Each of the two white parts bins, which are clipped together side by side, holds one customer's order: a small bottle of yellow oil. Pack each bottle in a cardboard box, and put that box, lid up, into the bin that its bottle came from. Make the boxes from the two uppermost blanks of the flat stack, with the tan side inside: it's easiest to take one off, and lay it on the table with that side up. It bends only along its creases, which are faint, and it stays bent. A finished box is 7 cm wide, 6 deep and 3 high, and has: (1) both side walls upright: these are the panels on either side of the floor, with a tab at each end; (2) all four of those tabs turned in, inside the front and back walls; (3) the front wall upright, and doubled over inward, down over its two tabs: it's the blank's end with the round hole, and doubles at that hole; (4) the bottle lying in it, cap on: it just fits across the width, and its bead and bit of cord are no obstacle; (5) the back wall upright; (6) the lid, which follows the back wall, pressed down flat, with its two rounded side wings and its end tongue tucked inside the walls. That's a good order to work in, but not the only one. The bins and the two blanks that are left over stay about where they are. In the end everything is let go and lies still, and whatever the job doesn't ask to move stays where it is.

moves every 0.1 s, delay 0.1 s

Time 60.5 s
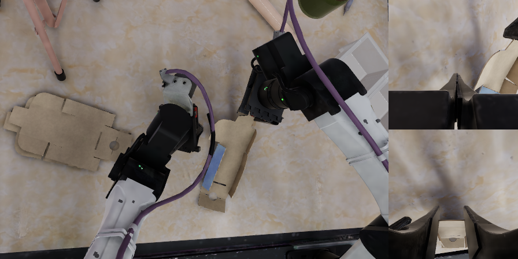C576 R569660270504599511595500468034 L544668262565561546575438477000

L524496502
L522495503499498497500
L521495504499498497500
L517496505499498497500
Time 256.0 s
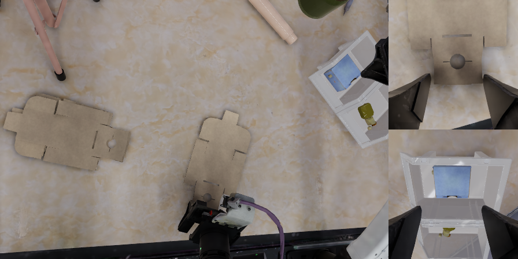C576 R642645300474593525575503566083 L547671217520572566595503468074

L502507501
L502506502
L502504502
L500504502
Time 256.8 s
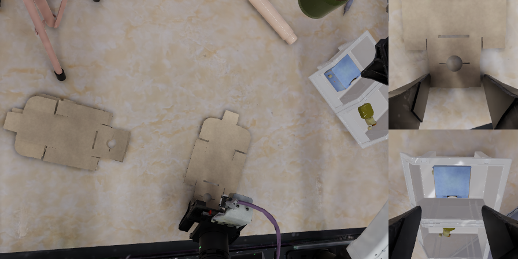C576 R642645300474593525575503566083 L548673217521571567595500469074

L497503500
L497503500
L497503500
L497503500
L497503500
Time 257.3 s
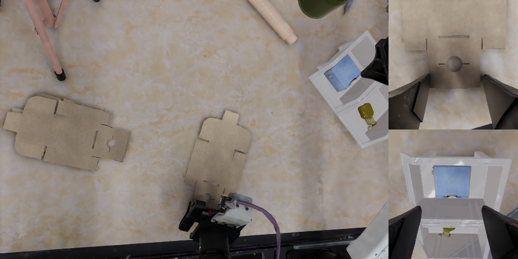C576 R642645300474593525575503566083 L549673217521571567595500470074

R496500496 L497503500499500502491
R492498492 L497503499499500502491
R483494484500501500493 L496503499499500502484
R477485485505501499493 L496503498499500502490
R471484482504504501486 L496503498499500502484
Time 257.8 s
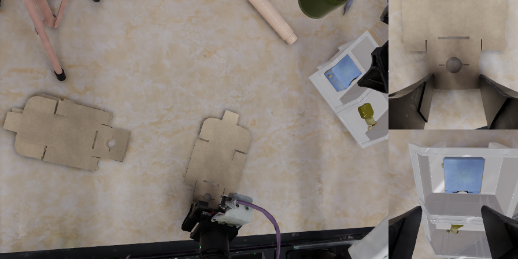C576 R640647294473594520576508565080 L549673217521570568596500470060

R467487481502507503491 L496503498498501502490
R468492482500510505494 L496503498498501502493
R468500479497512507490 L496500498497501503493
R467502476495513509490 L497498497496501503493
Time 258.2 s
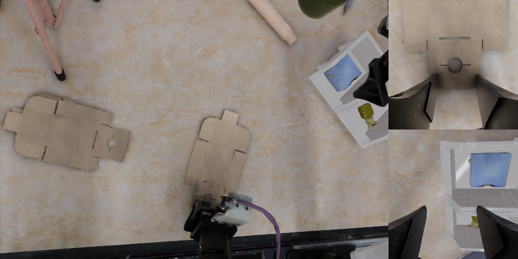C576 R631642285472594521578510561068 L549673217521570568596500471053

R464501475495514510493 L497495497495501503493
R472499485497511508500 L499494498495501502490
R471499484497511509490 L499488498492501503490
R470501482496512510490 L500481499490501503490
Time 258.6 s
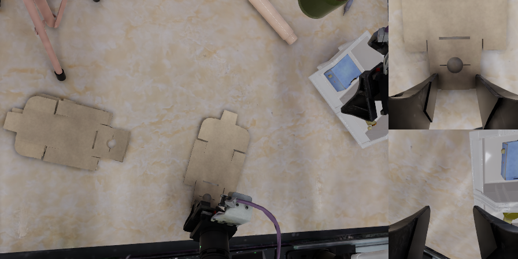C576 R623642275468593518584519551058 L548673217520572567596501471052

R465504474494513511493 L502475499488501503490
R471502482496510509500 L505476499491502501490
R470501484496510509491 L510470500491502498490
R469503483496511509491 L512466500490502497490
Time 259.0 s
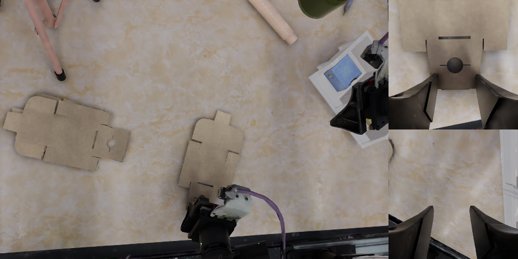C576 R615643267463591517587528541049 L545672216512580559596506472052

R465507475493513511493 L514459502489502497490
R471505482495510509500 L515463503492502495490
R471504484496511509490 L513466501493502496490
R470506484496511509491 L510470500493503497490
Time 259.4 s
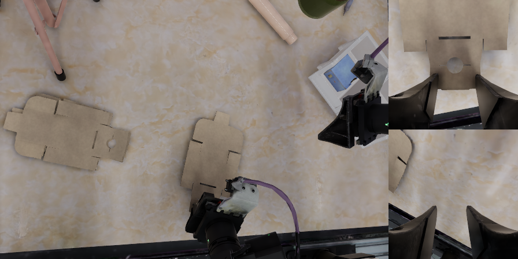C576 R607644258458589515588536530040 L545666217510585551596505472052

R465511476493513511493 L512466501492502497490
R471507483495509509500 L514470503494502495490
R472507486495511509490 L513477502497502495490
R471509486495512510491 L510484501498503496490
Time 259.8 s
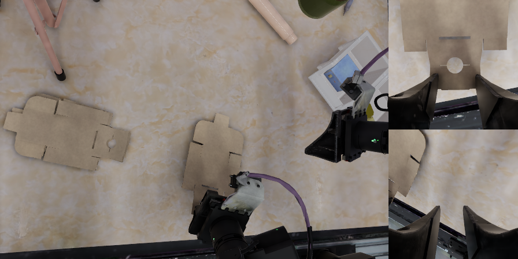C576 R600646250453587515588544519031 L546661217508589545596505472052

R466514477493513511494 L511485502500503495490
R472510484495510509500 L514484503500502494490
R472510487496511509491 L515484504501502493490
R471513489496512510491 L514484505501501493490
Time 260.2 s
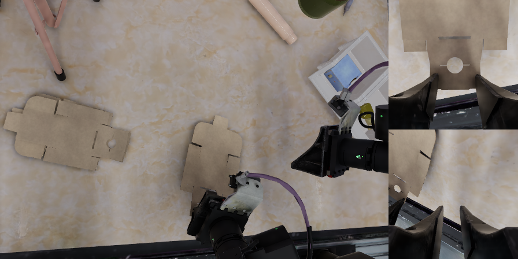C576 R592650242449585514586551507023 L545661216508590543596505471052

R468519481494513511493 L510488504501501495490
R466522480493513512493 L507492503501501496490
R469520486494513511493 L505494502501500497490
R473517492495512510500 L503495501
